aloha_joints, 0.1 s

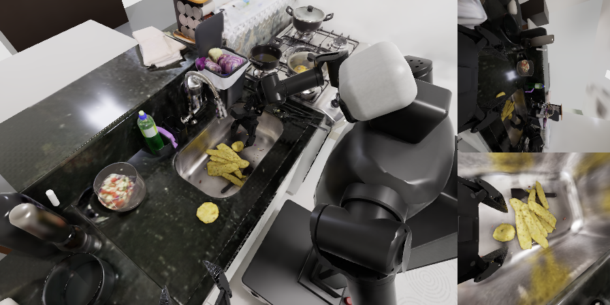R joints -62 -44 86 -80 -37 33 35, 503 -176 -125, 15 41 -90, 94 -35 0, 92. L joints 28 8 78 -143 26 48 -78, 265 437 225, 88 -39 -27, -40 -92 1, 92. Camera 125 451 822, 33 -48 -81, -83 -56 -1
[0.487, 0.135, 1.367, -2.504, 0.461, 0.846, -1.358, 1.00, -1.083, -0.768, 1.495, -1.390, -0.638, 0.569, 0.613, 1.00]

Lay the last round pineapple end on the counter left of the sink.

[0.487, 0.135, 1.367, -2.504, 0.461, 0.846, -1.358, 1.00, -1.097, -0.762, 1.517, -1.354, -0.631, 0.555, 0.624, 1.00]
